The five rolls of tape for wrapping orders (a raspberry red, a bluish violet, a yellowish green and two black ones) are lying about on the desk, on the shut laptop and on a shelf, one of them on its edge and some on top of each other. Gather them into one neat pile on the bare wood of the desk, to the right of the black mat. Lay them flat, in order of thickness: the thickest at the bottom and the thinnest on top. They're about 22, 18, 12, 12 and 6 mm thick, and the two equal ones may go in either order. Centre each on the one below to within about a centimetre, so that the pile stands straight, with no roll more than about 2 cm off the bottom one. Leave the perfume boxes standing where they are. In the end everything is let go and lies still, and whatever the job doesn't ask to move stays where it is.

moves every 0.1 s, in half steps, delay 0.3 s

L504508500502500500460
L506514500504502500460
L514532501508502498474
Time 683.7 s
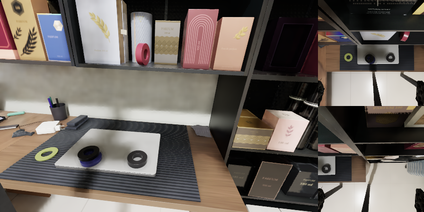C523 R579411332505587549599502488094 L442413345504589546599500490094

L522538501516504497494
L532546502526506497500
L536550508532506496500
L539550516534504496500
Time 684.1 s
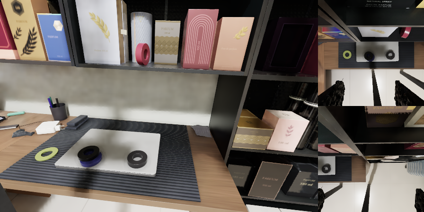C523 R579411332505587549599502488094 L442419344505590543599500489051

L537548526536504494500
L536548530538504494500
L536548530538502494500
L538546528540502494500
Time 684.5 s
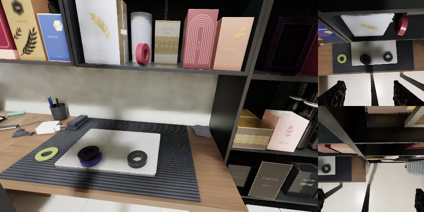C523 R579411332505587549599502488094 L448433341509587548599499484050

L538542530540502494500
L534540532540502494500
L534538536540500494500
L534536542538500494500
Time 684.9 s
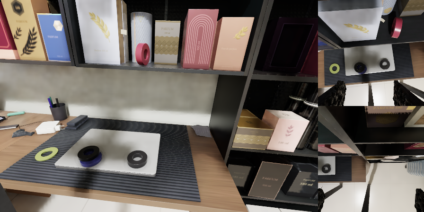C523 R579411332505587549599502488094 L455447340513582556598498480050

L537534548538502492500
L537530554536502492500
L539532560534502492500
L543534562534502492500
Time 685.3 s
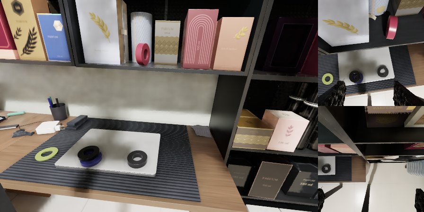C523 R579411332505587549599502488094 L460461341517577562597499476050

L543532562534502492500
L543528564536502490500
L543522566538502490500
L546520568539502488500
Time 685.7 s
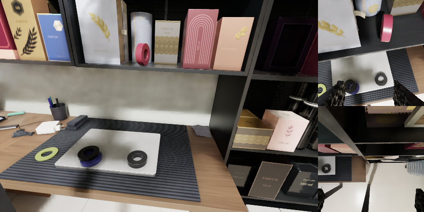C523 R579411332505587549599502488094 L466474344520573565596499472050

L548518568539502488500
L535490558537500486500
L533478560537500486500
L531476560537500486500
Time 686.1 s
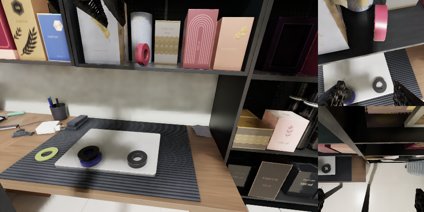C523 R579411332505587549599502488094 L472488348523571567595500468050

L533496552530500490500
L524486543524500491500
L525468551526498491500
L523462557528498491500
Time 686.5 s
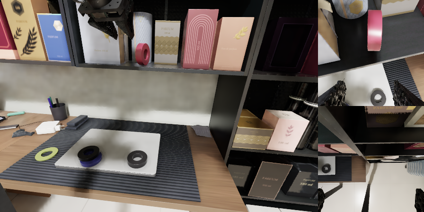C523 R579411332505587549599502488094 L476494353526565571594500466050

L521478553522498493500
L518486541516498493500
L516484537516498495500
L516480535516500495500
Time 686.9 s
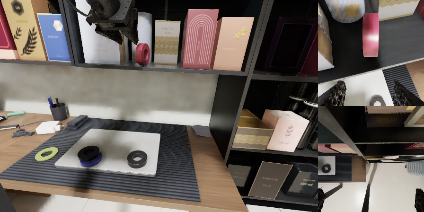C523 R579411332505587549599502488094 L478496356528561574594500465050

L516482535514500495500
L514484535514498495500
L514484533512498495500
L511484527512500495500
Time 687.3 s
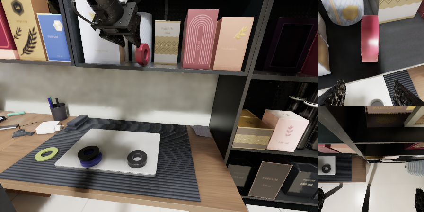C523 R579411332505587549599502488094 L479497359528560575594500465050

L509480524512500495500
L509480522510498495500
L509480520510498497500
L509480520510500497500
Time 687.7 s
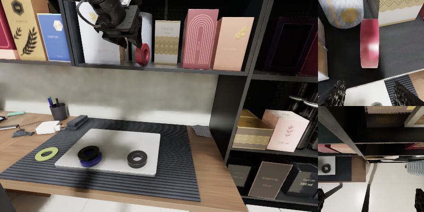C523 R579411332505587549599502488094 L480498361528559576594500465050

L507484516510498497500
L503488512506498498500
L502494506
hold
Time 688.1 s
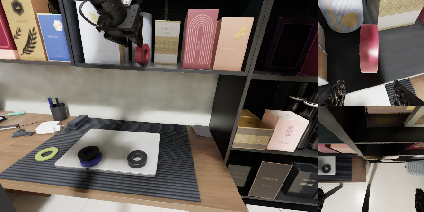C523 R579411332505587549599502488094 L481497362529557577594500465050

hold
hold
hold
L500504506
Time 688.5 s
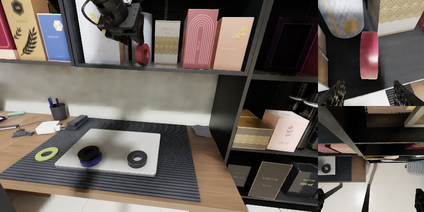C523 R579411332505587549599502488094 L481496363528555578594500466050

L503506510
L507514524
L512522531
R496506500500498500500 L512526539
R492512498502496500500 L512528539
R482530497504490500500 L508524530
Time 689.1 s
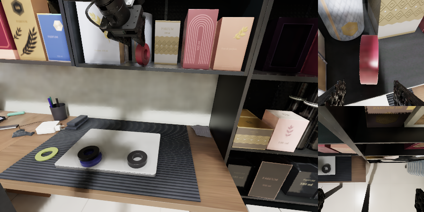C523 R579411332505587549599502488094 L482496366528555579594500466050

R470540498508486498500 L503522518
R458544496514478497500 L498516506496500502484
R452544500520474497500 L498514500496500502484
R450548505522472497500 L496512496496500502469
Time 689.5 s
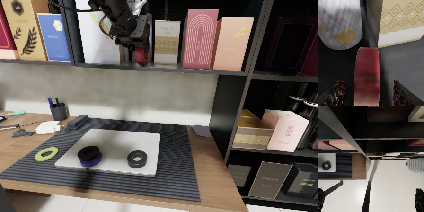C523 R578417332503589546599502489094 L485499373529554579594500466050

R446548511524470499500 L494512496496500502477
R447548515524470499500 L494512494496500502488
R447548515526470501500 L494512494496500502491
R447546515526470501500 L496512494496500502491
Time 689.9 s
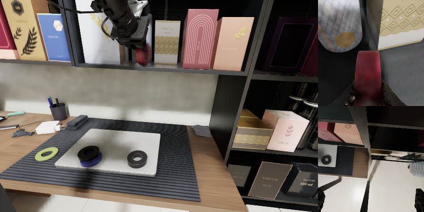C523 R571429328499588548600501500094 L485500374529553580594500466023

R445546515526470501500 L496512494496500502491
R445544515526470501500 L495498488498500500490
R445546515524470501500 L493482484
R445546515524470501500 L490474468498500498490
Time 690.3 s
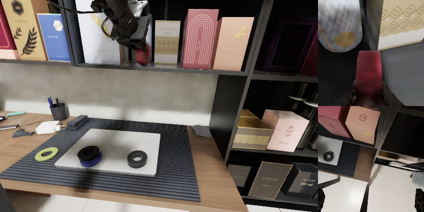C523 R564441327493586551599501513094 L485500374529553580594500466022

R443546515524470503500 L486466453494498496490
R443546515526470503500 L487464441485494491490
R443546515526472503500 L491464436479490485490
R443544515526472505500 L494464428471486479490
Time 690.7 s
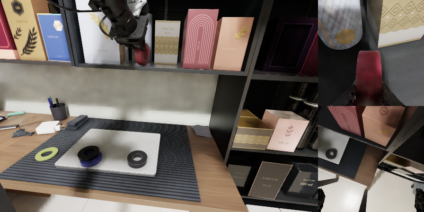C523 R556453326486584553596499527094 L484499371528555579594500466022

R443542517526472505500 L498470414463484476490
R443542517526472505500 L495486410457482474490
R441542519526470505500 L493502408453480472490
R441542519526470505500 L490540414453484476490
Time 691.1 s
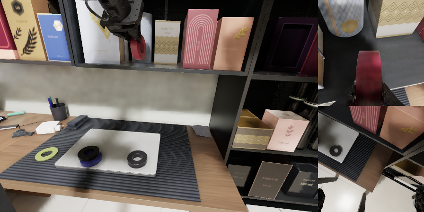C523 R549466324479581554592498539094 L483493363528559575595491471022

R441546519526470505500 L492566420457486478490
R439546519526470507500 L492582430463492480490
R439546521526468509500 L495588442469494480490
R441542527527466511500 L498578458479496477490
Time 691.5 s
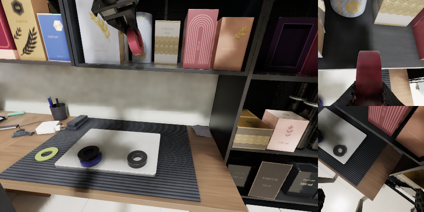C523 R541478323472578555586495551094 L481492354528568568596476484022

R440538533529464515500 L503562476489496475490
R438532537533462516500 L508550492495496472490
R434530539535458518500 L512544501499496472490
R432524542537456520500 L512544503501496472490
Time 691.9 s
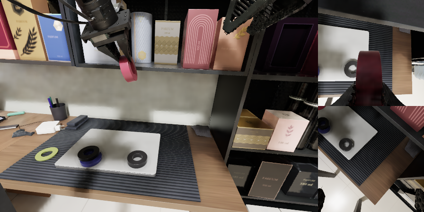C523 R536493321465579550578495562094 L478510343527580553595470495022

R430522546539456522500 L514546507501498472490
R430520548539456524500 L514546507500498470490
R429520554541456524500 L514546505501498472490
R429518556541456524500 L512550497497498472490
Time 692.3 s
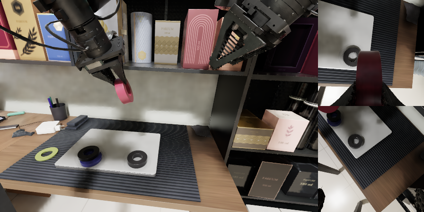C523 R531508320455578543568498574094 L475523338530583547593464503022

R432524546537456522500 L512552491495498474490
R448508531529466519500 L512530495497500478490
R451518521523466517500 L512532491495500480490
R453530512519464515500 L509540485491500478490
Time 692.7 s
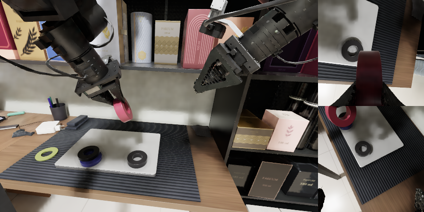C523 R523518324443571541554495584094 L474536336535583544590457510022

R460532504513468511500 L509536485493502482490
R460538500513466511500 L505542476489502481490
R456544498513464513500 L507544476489504479490
R451566491509458514500 L505550480492508470490
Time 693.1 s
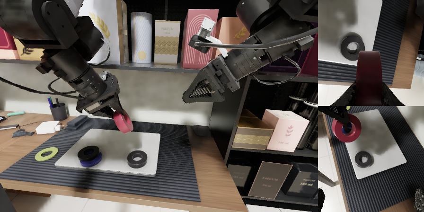C523 R518525328434565538543490590094 L473545335539582542587452514022

R450570493509456514500 L505548474496514466490
R449570487509454512500 L511534477506526460490
R451576475503454510500 L517524479514536455490
R454582466498454508500 L523516479517542451490
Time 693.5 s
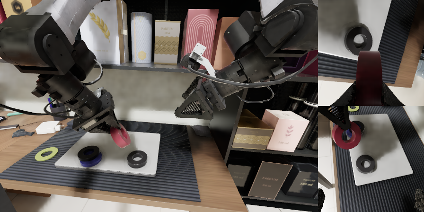C523 R513534331427561532530486594094 L471555333544581539582446520022

R456584462496456508500 L527512471519546449490
R470558462492466508500 L532500462512540457490
R470552460490470507500 L540496456508538460490
R468546462490474507500 L544494454504534462490
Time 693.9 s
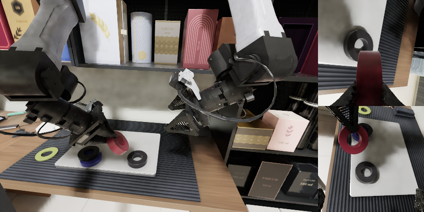C523 R506546334420556523513479597094 L468563335559570541574433509022

R464550464492476506500 L542496460504530462490
R476536463490480505500 L534490460500522468490
R480528463488486505500 L534486462499516472490
R480522467488488505500 L536484466497514474490
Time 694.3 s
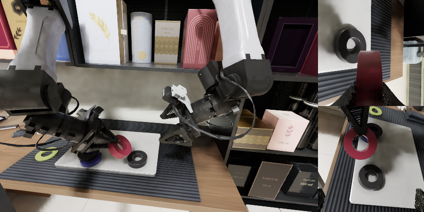C523 R501554334417554515502477597094 L469567335572559537565425493022

R476524469488488505500 L536486470497512476490
R478522469488490505500 L535486476497512478490
R482522471488492505500 L535486478497512478490
R486520471486494503500 L531484478495510478490
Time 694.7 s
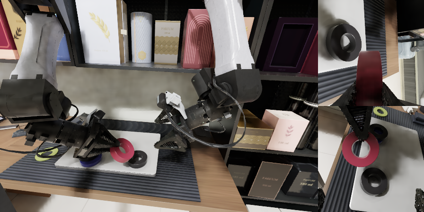C523 R498558333417554511498476597094 L471569333577554535560421489022

R487520473486494503500 L531484480495506480490
R485518475488496503500 L533482480493506480490
R487518477488496503500 L533482482495506482490
R493516474486498501500 L525480489497504482490
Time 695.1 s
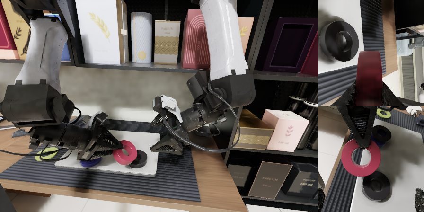C523 R495559333416553509495476597094 L473570333579552533558420486022

R497512478488498501500 L520478491499504484490
R499512480490498501500 L516478491497504484490
R499510482490498501500 L515478489497504484490
R499510482490498501500 L517478489497506484490
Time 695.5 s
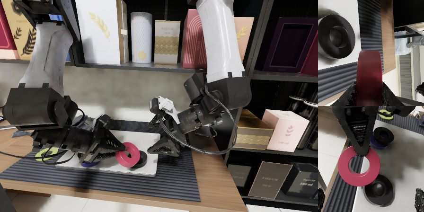C523 R494560332416553508495477597094 L475571331580551532557419487022

R499510482490498501500 L517478489497506484490
R501508484492498500500 L515480489497506486490
R501504488494498502500 L511484489497504490490
R500500492 L508490492498502494490
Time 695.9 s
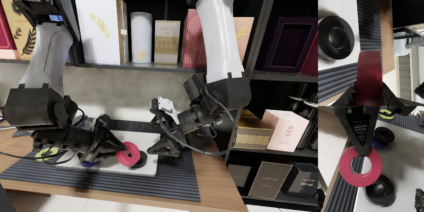C523 R493561331416553507495478597094 L476570331580550532556418487022

R498498496 L504494494
L502496494
L502498494
L500498496
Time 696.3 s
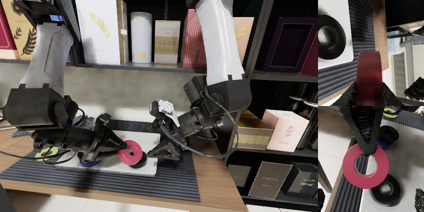C523 R494562330416553506494481598094 L477568331583546531552416486022

hold
hold
L498500504
L498500504
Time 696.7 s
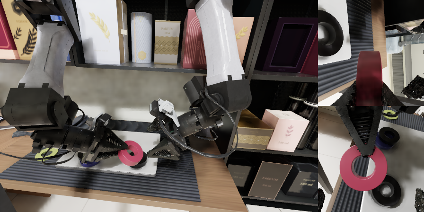C523 R493562329415553505494481598094 L478568330584546530551415487022

L498500504
L498500504
L498500504
L498500504
R494504500 L498500504
R490508499 L498500504
R476518493 L498500504
R461524488 L498500504
R454526494 L498500504
R458524504504504498500 L498500504
R467516516504506498500 L498500504
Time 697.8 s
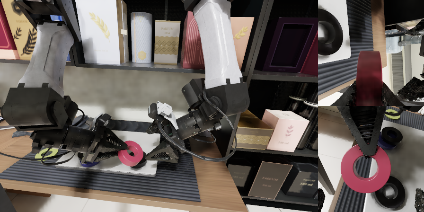C523 R492564328415552503493483598094 L478568329584546530551415488022

R473512521506508498500 L498500504
R479510519506508498500 L498500504
R483512515504508498500 L498502504
R485512513504506498500
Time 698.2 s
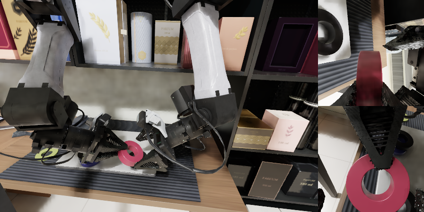C523 R485568325415552500491484598094 L478568329584546530551415488022

R485508515506506498500
R483508515506506498500
R483508513506506498500
R489508513506506498500
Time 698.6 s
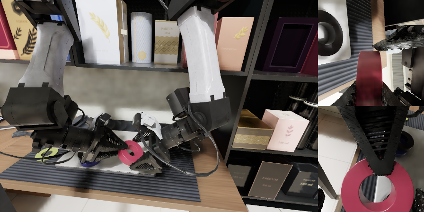C523 R482570326415552501492485598094 L478568330584546530551415487022

R495504512506506498500
R499502512506506498500
R499500512506506498500
R499500514506504498500
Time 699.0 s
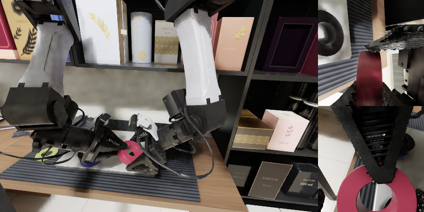C523 R480571326415552501492484598094 L478568330583546530551415487022

R499500512506504498500
R497498512506504498500
R497498510
R496496506
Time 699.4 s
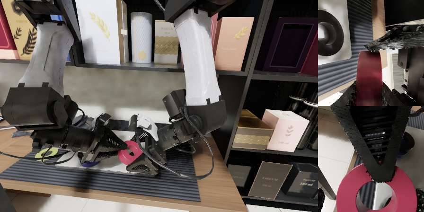C523 R480571326415553502493484598094 L478568330583546530552415487022

R496494506
R496494504
R498496502
R498496502
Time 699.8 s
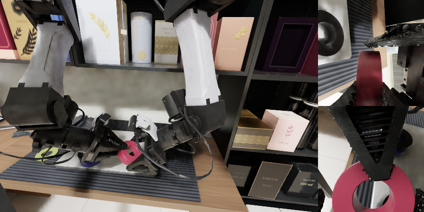C523 R480572327416554504494483598094 L478568330583546530552415487022

R498496502
hold
hold
hold
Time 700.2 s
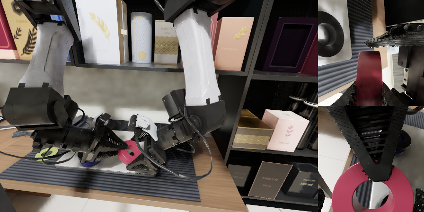C523 R480572328416554505494482598094 L477568330583546531552415487022

hold
R498498500500500502461
R498498500500498502461
R500498500500498502479
R500498496498498502484
R498498496498498502484
R498498496498498502484
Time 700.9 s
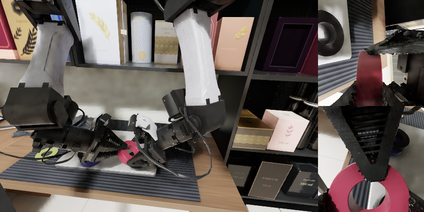C523 R480572328416554506495481598071 L478568330583546530551415488022

R498498496 L500500500500500500540
R498498496 L500500500500500500540
L500500500500500500532
L500500500500500500508
hold
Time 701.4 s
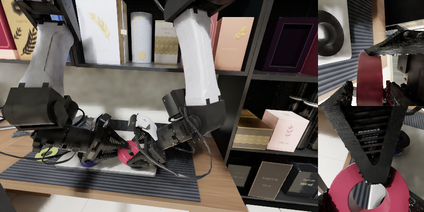C523 R480571328415553505494482598071 L478568330583546530551415488047

hold
hold
hold
L494490502498500498500
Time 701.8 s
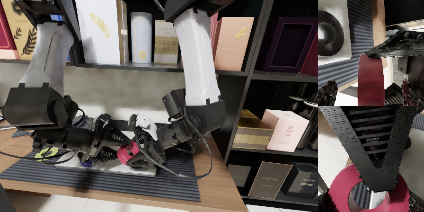C523 R480571327415553504494482598071 L478568330583546530551415487067

L488480503496500498500
L476470495
L463462482
R508500504 L452464466492502500527
R514498505 L450468455490502501527
R532496508500504498490 L448480457486500507514
R551496509498506496490 L446492463485498515500
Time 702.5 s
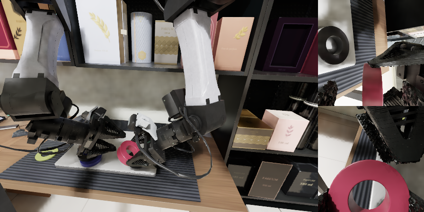C523 R480571328415553504494482598071 L471565334581547534554417486073

R570502504496514494490 L445506475485494523500
R576504498494520492490 L441514487487492527500
R556500495498516494490 L453514490487492523500
R560504495496524492490 L448516493485490525500
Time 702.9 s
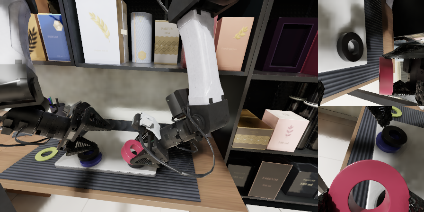C523 R484572329416554507497484599071 L459562335576553538560421490093

R574510496491536488490 L440518497483486529500
R592518491485546485490 L426522502484482533500
R601526487481550481490 L416526508484478535500
R575524486485538485490 L440520505487482525500
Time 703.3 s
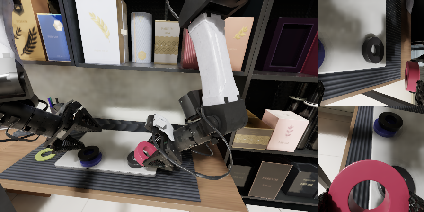C523 R493572328418556512506487599071 L450565336565563541571430495093

R577524486485538485490 L438522507487482525500
R583522486485542483490 L429524512487480529500
R601526481481550481490 L415528516486476533500
R609532474477552477490 L405530521486474537500
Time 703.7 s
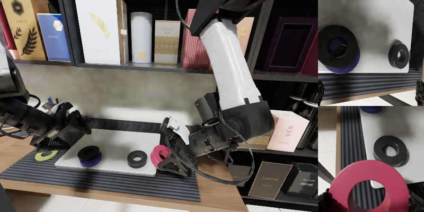C523 R505574327425562523525494597071 L439568338551574543581441504093

R609534472477552477490 L401530521486472539500
R607532472479552477490 L401528519486472539500
R609530470481554479490 L397526521488470541500
R608528466479554477490 L397526521488470541500
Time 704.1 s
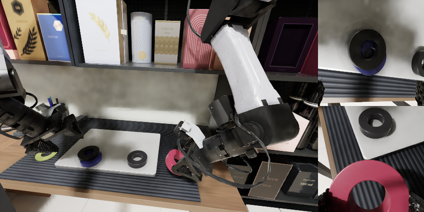C523 R517577326436570533545500589071 L430572339536583542588454515093

R610526464479554477490 L395526521488470541500
R606524466479552479490 L399528517486470539500
R581518470485538483490 L428524504487476529500
R570520466483534483490 L444528495487478525500
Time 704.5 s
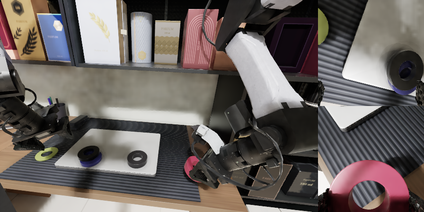C523 R532581324452578540567503574071 L416576344515590542592472527093

R564520463483530485490 L455534486487480521500
R564520461481530485490 L457538486487482519500
R554518457481524487490 L471534479489484513500
R542522460481520487490 L483536475488486509500
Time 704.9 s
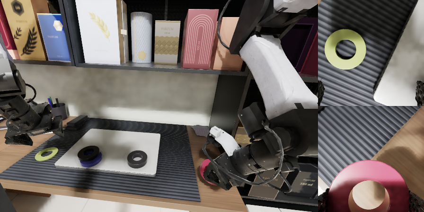C523 R542583324464582545580502560071 L403577350496591541593488536093

R534524458481516489490 L491540474488488507500
R532526458481514489490 L493544476488490507500
R532526462482514491490 L495542474488490505500
R530526468484514491490 L499538474488490503500
